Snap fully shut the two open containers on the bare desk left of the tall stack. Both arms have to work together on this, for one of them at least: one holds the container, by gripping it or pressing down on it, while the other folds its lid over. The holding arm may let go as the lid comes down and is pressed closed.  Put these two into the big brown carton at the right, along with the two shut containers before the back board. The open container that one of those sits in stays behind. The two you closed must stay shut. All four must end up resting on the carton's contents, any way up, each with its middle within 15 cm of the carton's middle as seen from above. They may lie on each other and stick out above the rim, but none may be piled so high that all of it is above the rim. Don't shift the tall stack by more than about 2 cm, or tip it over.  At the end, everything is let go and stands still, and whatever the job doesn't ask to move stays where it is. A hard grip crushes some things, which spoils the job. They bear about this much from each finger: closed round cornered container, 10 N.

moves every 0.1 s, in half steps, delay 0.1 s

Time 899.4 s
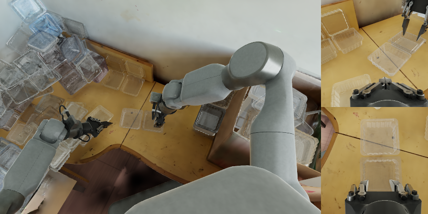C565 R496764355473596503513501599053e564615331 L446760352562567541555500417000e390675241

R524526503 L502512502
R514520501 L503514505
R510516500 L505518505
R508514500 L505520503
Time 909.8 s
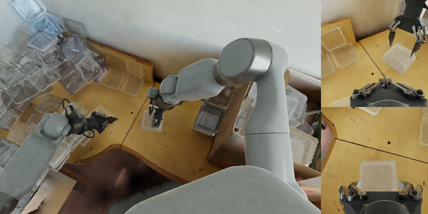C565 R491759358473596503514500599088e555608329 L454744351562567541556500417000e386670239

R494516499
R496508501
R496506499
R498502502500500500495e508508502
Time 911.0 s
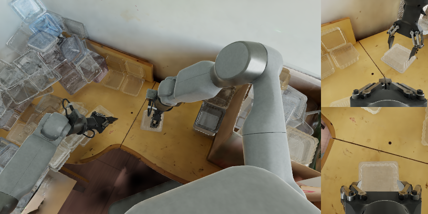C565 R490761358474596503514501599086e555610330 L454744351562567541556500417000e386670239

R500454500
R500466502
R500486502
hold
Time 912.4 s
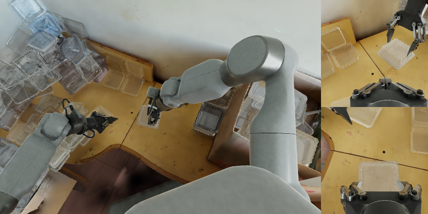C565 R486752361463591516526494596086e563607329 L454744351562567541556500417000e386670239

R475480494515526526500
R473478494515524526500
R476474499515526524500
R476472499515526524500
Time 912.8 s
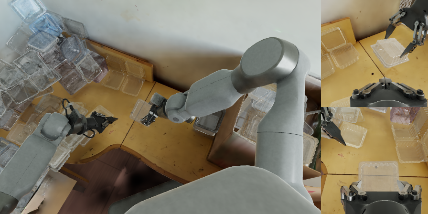C565 R480746363452580536546488588086e570611329 L454744351562567541556500417000e386670239

R475464501513526525500
R479462502513526523500
R483454504513526523500
R481450502511526525500
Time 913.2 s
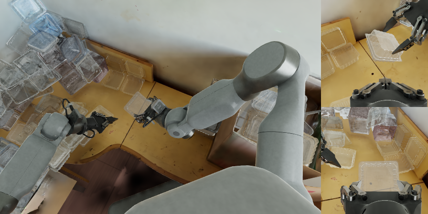C565 R476737365448566555564488576086e572615330 L454744351562567541556500417000e386670239

R486440507510528527500
R490434508508526526500
R495428511507526526500
R499420514506528528500e534522495
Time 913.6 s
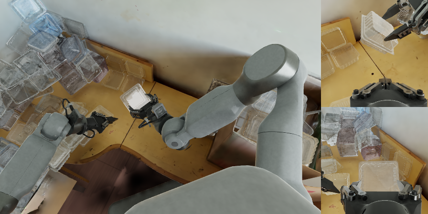C565 R475723368450551570580497560086e575619330 L454744351562567541556500417000e386670239

R505412515504526529500e551526493
R513412515499526531500
R520404521499526533500
R522398521499524533500e566520480
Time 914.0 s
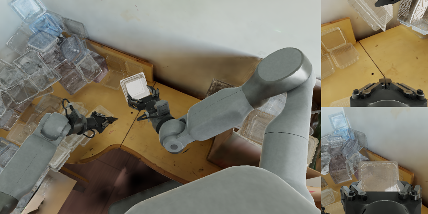C565 R477704372454540579589514544086e583622328 L454744351562567541556500417000e386670239

R532396521499522533500e584530473
R540400521497520534500
R549398521499518534500
R553390520500516535500e588520454
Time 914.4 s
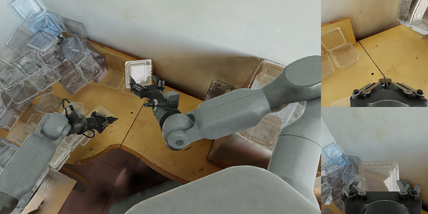C565 R484684376457531585588536531086e598624321 L454744351562567541556500417000e386670239

R564394516501512531500e599528440
R577402515504510529500
R592412508508506520500
R602416504511502515500
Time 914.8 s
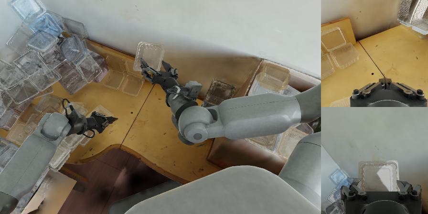C565 R496664377456520587581551529086e617627308 L454744351562567541556500417000e386670239

R598438499511500506500
R591460496512498501500
R581470493511494498500
R584482490510492492500
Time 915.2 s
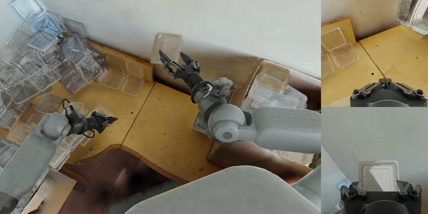C565 R511654375450512586578549538086e634631284 L454744351562567541556500417000e386670239

R588482489510492490500
R588484489510492490500
R589484487511490486500
R591488487510490482500
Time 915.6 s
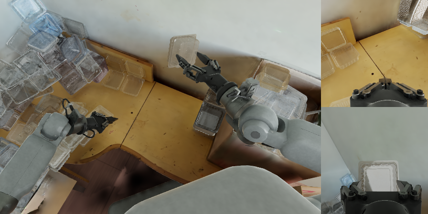C565 R524652370441512580577537551086e643637258 L454744351562567541556500417000e386670239

R588486493509494486500e505510386
R582488490508494483500e499504402
R580494483507490477500
R584488482508490475500
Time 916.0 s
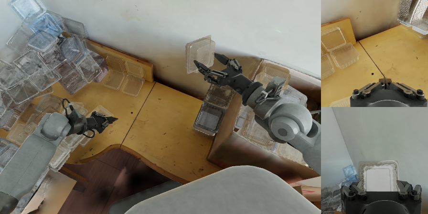C565 R537650365435516574575523561086e644640237 L454744351562567541556500417000e386670239

R585488484506492475500
R582484483504492472500
R580484481505492470500
R578482480505494470500
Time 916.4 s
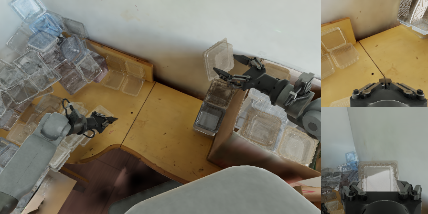C565 R551648359432527568572506569085e642639225 L454744351562567541556500417000e386670239

R577484478503496468500
R573484477503496466500e492440461
R573484477501496466500e490422461
R575496474498498463500
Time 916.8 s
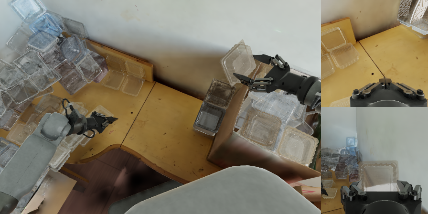C565 R564645353437542565568488573085e640633218 L454744351562567541556500417000e386670239

R574494473500498463500
R572492473500500463500e477420458
R574492471498502461500e470402452
R577504468495504458500
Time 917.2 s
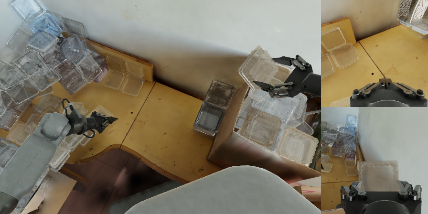C565 R577644347449558564561471574085e636619210 L454744351562567541556500417000e386670239

R572504469495504458500
R567512468495502460500e453412461
R563520467493502459500e445402461
R559544464484504460500
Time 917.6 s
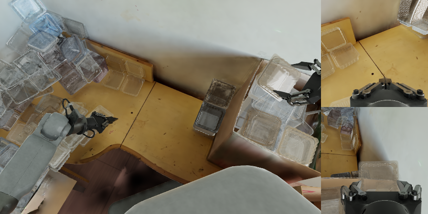C565 R591647341469572562552458575085e630605204 L454744351562567541556500417000e386670239

R541548470485502468500
R523536480488500481500
R513532488490500488500e474446507
R507534495492500488500e473442510
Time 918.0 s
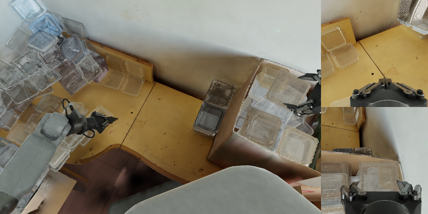C565 R596654337481580556545456578085e624594203 L454744351562567541556500417000e386670239

R508536492490502488500
R504530493492500492500
R505522497495500493500
R502518498497500495500e481464512
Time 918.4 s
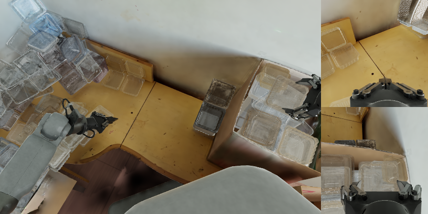C565 R598660335487584553543457579085e621586205 L454744351562567541556500417000e386670239

R500518498495500495500e477458513
R507518495493502492500
R503516497495500495500
R500514498
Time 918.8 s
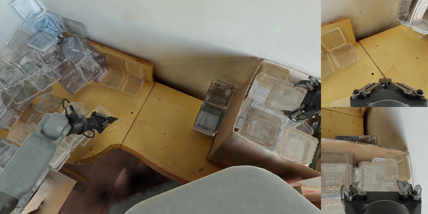C565 R598663335490586550542458581085e618581206 L454744351562567541556500417000e386670239

R500510500e486478507
R500506500e486480507
R505504497
hold
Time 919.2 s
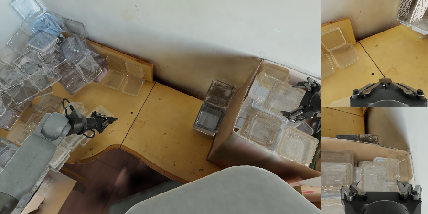C565 R598664335490586550541458581085e617579207 L454744351562567541556500417000e386670239

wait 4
R502500500500500498514
hold
hold
hold
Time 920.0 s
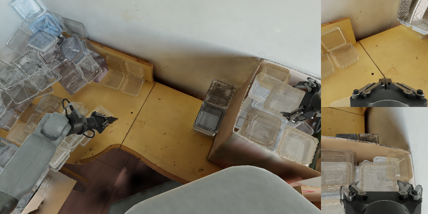C565 R598664335490586550541458581088e616579207 L454744351562567541556500417000e386670239

hold
hold
R498492498
R497486495
R493460484
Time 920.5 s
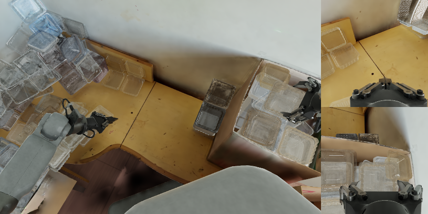C565 R598663334491586549541458581088e615578205 L454744351562567541556500417000e386670239

R490436473e455482463
R493408468e441482450
R494398462
R500432482
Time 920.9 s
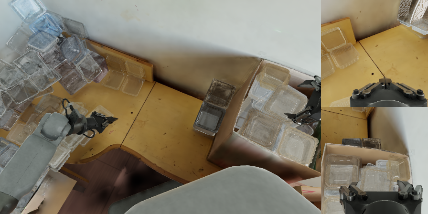C565 R594648327490587548541460582088e608576200 L454744351562567541556500417000e386670239

R506472499
R502496500
R500496500
hold
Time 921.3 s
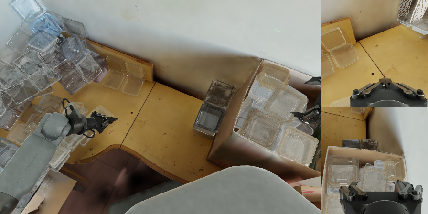C565 R595645326491586549541458581088e605576196 L454744351562567541556500417000e386670239

hold
hold
hold
hold
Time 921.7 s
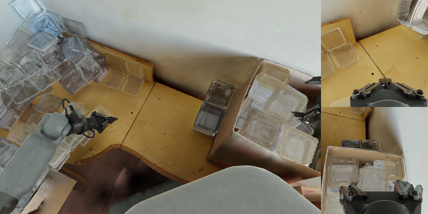C565 R595645326491586550541458581088e605576196 L454744351562567541556500417000e386670239

hold
hold
hold
hold
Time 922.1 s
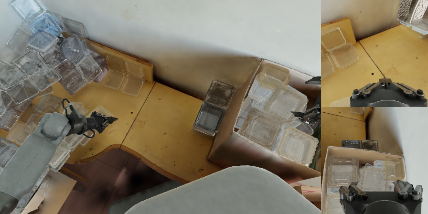C565 R595645326491586550541458581088e605576196 L454744351562567541556500417000e386670239

hold
hold
hold
hold
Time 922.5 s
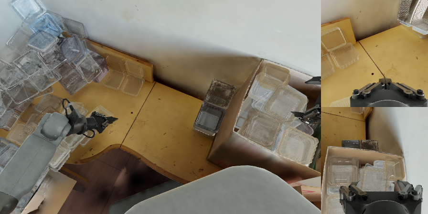C565 R595645326491586550541458581088e605576196 L454744351562567541556500417000e386670239

done
